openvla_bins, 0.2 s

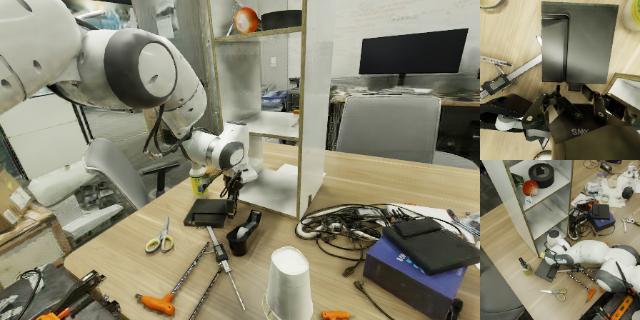R -27 194 888, -6 91 40, 15 -39 91, 54. Camera 563, -7 -91 -41

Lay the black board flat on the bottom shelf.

128 128 128 128 128 128 174
